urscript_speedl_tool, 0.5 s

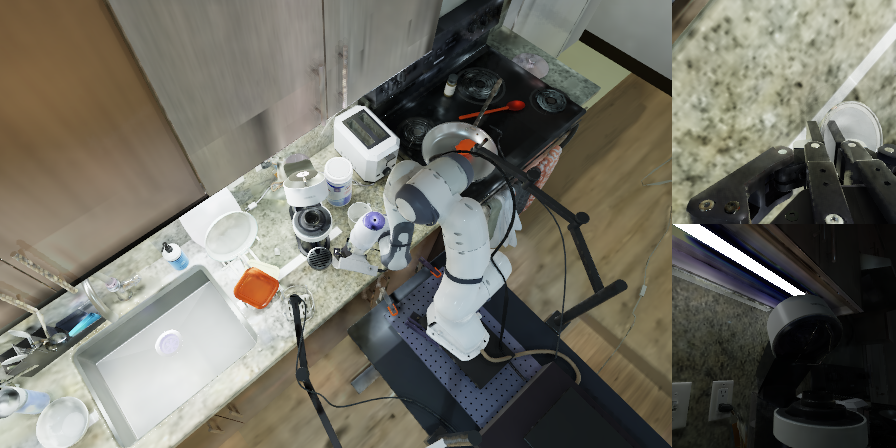R 19 1528 634, -26 96 -2, -96 -26 11, 9. Camera 1556, -1 89 47, 100 1 0

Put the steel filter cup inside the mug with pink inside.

speedl(in_tool([-0.022, -0.061, -0.093, 0.07, -0.10, 0.18]), a=5)
rq_move(255)
